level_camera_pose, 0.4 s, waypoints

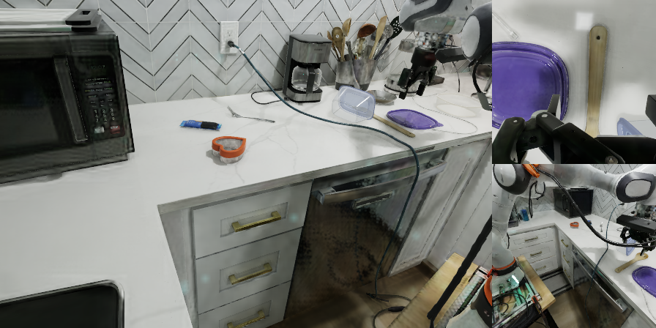R 597 341 1032, 1 100 2, -89 2 -46, 87. Camera 466, 3 53 85, 100 -5 0
R649585508501600502411502454087

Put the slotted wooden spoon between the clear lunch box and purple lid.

R649585505500600500411500454088
